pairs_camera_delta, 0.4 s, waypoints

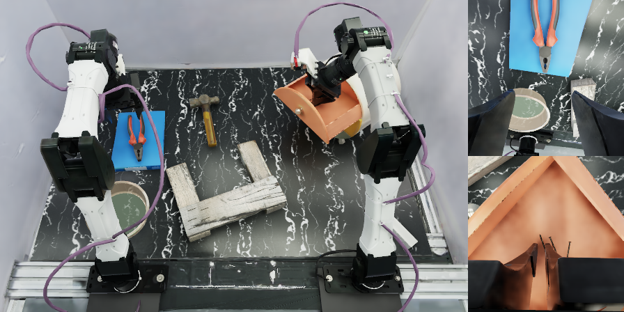R 224 -158 955, -53 33 78, 16 -87 47, 12. L -303 -113 942, -7 25 96, 97 -20 13, 72. Camera 944, 0 -50 -86

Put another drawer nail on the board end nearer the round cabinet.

R: position x=+0 y=+3 z=+5 rotation rx=-0.8 ry=+0.4 rz=-0.2 grip=-12 | L: grip=-1
